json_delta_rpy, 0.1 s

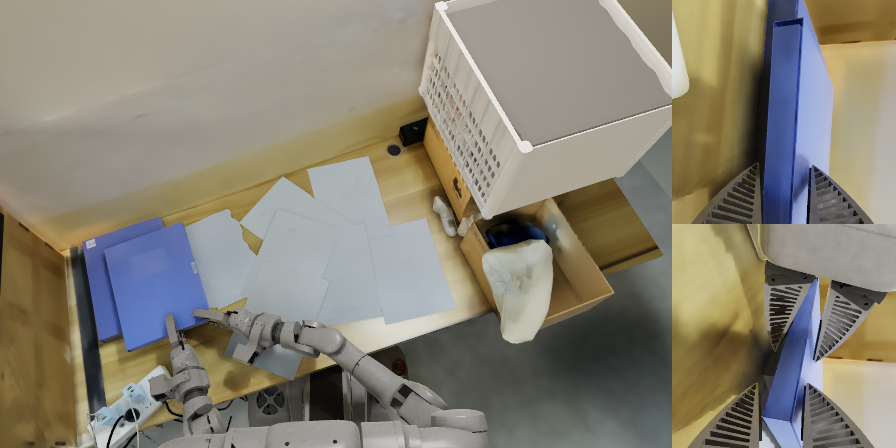R 379 340 51, 29 91 -29, 9 28 96, 41. L 360 417 51, 85 40 -35, 31 14 94, 44. Camera -8 -46 1428, 43 0 -90, -3 -100 -2

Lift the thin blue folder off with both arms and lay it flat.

{"right": {"grip": 0.25}, "left": {"position": {"x": -0.2, "y": 0.9, "z": -0.1}, "rotation": {"roll": 0.1, "pitch": 0.0, "yaw": 0.2}, "grip": 0.28}}
